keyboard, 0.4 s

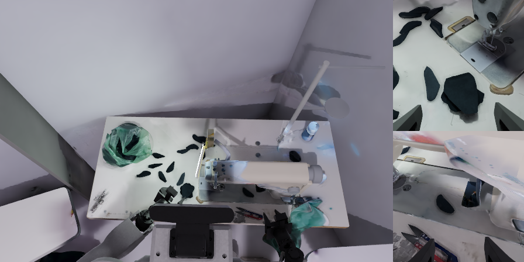R 299 1280 243, -21 47 86, 97 1 23, 47. L -95 1313 337, 55 55 63, 74 3 -67, 69. Camera 1409, -1 90 44, 100 1 0

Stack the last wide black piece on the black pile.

esc
